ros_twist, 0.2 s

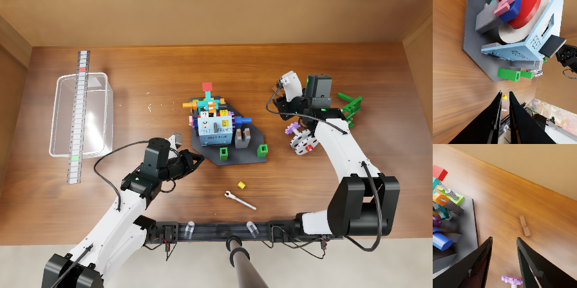R 426 -199 146, 62 32 -72, 48 -88 3, 40. L 226 77 114, 39 -67 -63, 18 -61 77, 14. Camera 29 18 894, 30 0 -95, -1 -100 -1

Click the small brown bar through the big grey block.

right_twist: {linear: {x: 0.035, y: -0.081, z: -0.072}, angular: {x: 0.00, y: 0.01, z: 0.12}}
right_gripper: {position: 0.040}
left_twist: {linear: {x: 0.000, y: 0.000, z: 0.000}, angular: {x: 0.00, y: 0.00, z: 0.00}}
left_gripper: {position: 0.014}
